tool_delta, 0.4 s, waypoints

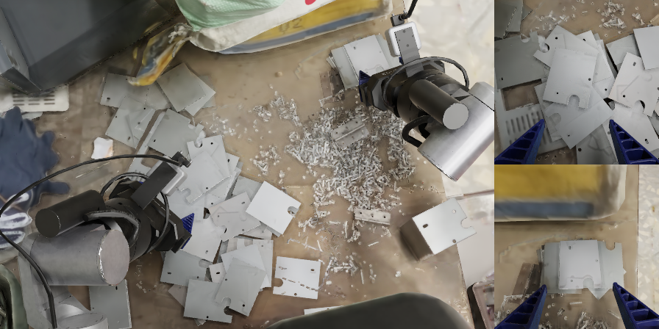R 224 1033 441, -24 70 67, 94 0 34, 70. L -115 1042 215, 37 81 45, 75 2 -66, 68. Camera 1097, 0 97 26, 100 0 0

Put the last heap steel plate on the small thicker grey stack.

R500500500500500500499 L540478508484501518499
